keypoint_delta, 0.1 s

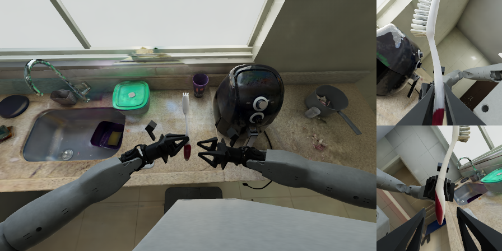R 51 509 135, -97 -23 12, -3 57 82, 53. L -3 468 162, 91 -31 29, 0 -70 -72, 16. Base. Head 0 65. Camera 736, 1 91 41, 100 -1 0

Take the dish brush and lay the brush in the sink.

R525506497499499497500505504 L472508494501516515500494491 B500500500 E500500
